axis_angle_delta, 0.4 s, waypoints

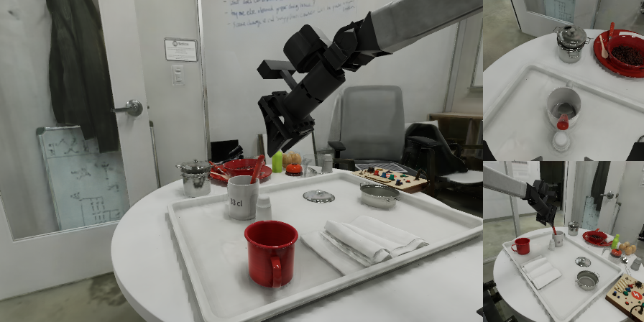R 495 143 195, 73 21 -65, 30 -95 3, 48. Camera 51 482 316, 85 -46 -25, -49 -87 -3

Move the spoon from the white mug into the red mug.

position: 5.2 1.5 -4.8; rotation: -0.39 0.81 -0.43 0.3; gripper: 4.7
